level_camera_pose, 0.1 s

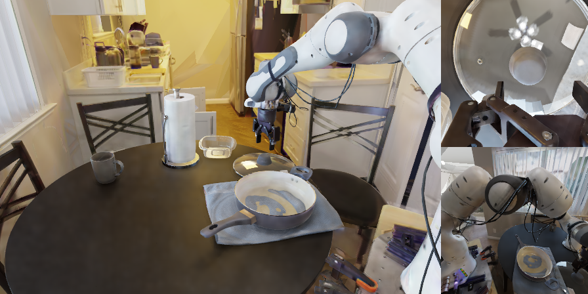R 181 492 1081, 0 100 -2, 50 -2 -87, 85. Camera 600, 0 42 91, 100 1 0
R545623520500600498550498413085

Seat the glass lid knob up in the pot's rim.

R546633522500600499550500413086
